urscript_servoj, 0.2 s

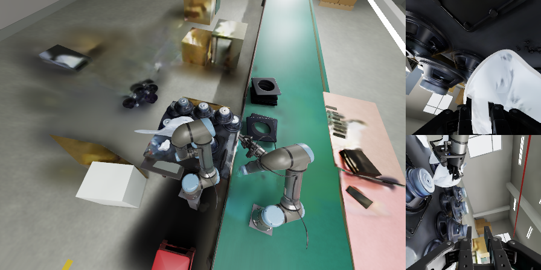R joints -54 -124 -131 74 117 -77, 475 52 249, 44 90 0, 22 -11 97, 23. L joints -49 -113 -147 53 80 161, 506 476 156, 77 43 -47, -61 70 -37, 26. Camera -263 91 1304, 51 19 -84, 37 -93 1
servoj([-0.9425, -2.1696, -2.2829, 1.2875, 2.0424, -1.3370]) # right
rq_move(187) # right
servoj([-0.8596, -1.9702, -2.5668, 0.9287, 1.3882, 2.8042]) # left
rq_move(180) # left

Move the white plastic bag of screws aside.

rq_move(185) # right
servoj([-0.8293, -2.0091, -2.5864, 1.0082, 1.3431, 2.8201]) # left
rq_move(255) # left
